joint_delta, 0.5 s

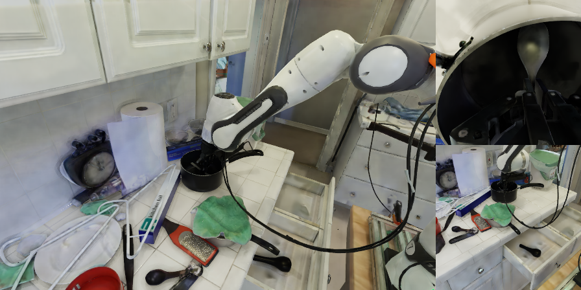R joints -12 42 6 -98 -4 152 6, 716 -69 44, 19 2 -98, 14 99 5, 9. Camera 347 535 598, 39 -76 -52, -87 -49 6

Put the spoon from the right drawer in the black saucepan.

R513528490535493469509494
